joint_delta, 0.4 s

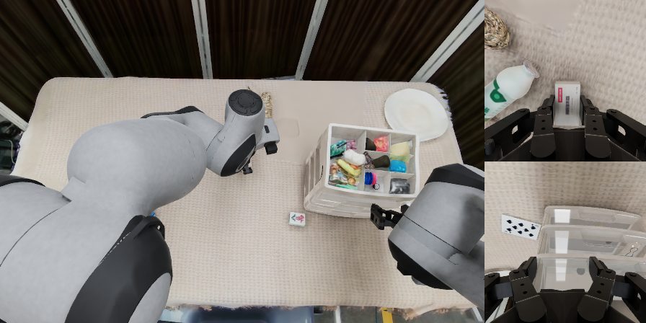R joints 12 -7 -16 -155 111 176 15, 424 -337 151, 55 5 -84, -10 100 0, 63. L joints -13 34 -8 -116 9 149 -2, 559 35 24, 0 1 -100, -94 -33 -1, 28. Camera 234 18 853, 37 2 -93, 9 -100 2

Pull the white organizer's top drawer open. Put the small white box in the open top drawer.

R491433499435515512469460 L470389491449462439360472
